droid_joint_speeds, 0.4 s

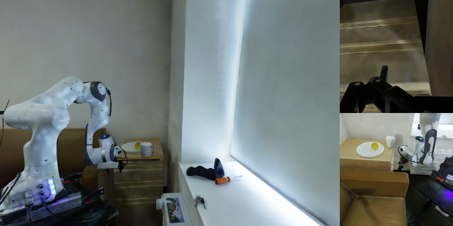R joints 30 58 -14 -129 -27 213 12, 485 204 253, 33 22 -92, -60 80 -3, 83. Camera -209 -852 852, 78 61 -12, 61 -79 0

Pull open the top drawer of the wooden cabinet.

[-0.08, 0.08, 0.11, 0.22, 0.05, -0.09, -0.04, 0.00]
